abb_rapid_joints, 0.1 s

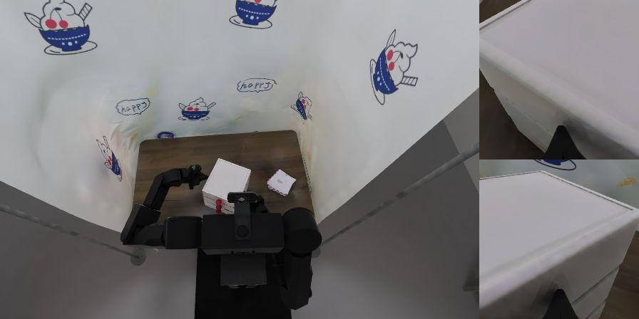R joints 32 2 22 -130 9 11 21, 251 -24 197, 86 47 -19, 48 -88 1, 0. L joints 11 -44 -16 104 60 -55 -47, 335 164 208, 19 -84 -50, -98 -22 -1, 0. Camera -187 12 1384, 47 -1 -88, -3 -100 0
T_ROB_R: MoveAbsJ [31.5,1.8,21.8,-129.8,8.5,10.9,20.9], vmax, fine, tool0;
T_ROB_R: g_MoveTo 0.0;
T_ROB_L: MoveAbsJ [11.3,-44.4,-15.8,103.8,60.0,-55.0,-46.7], vmax, fine, tool0;
T_ROB_L: g_MoveTo 0.0;

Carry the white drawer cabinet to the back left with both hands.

T_ROB_R: MoveAbsJ [24.2,0.6,24.5,-129.7,6.2,12.1,25.2], vmax, fine, tool0;
T_ROB_L: MoveAbsJ [13.2,-44.9,-15.9,105.5,62.8,-54.7,-46.5], vmax, fine, tool0;
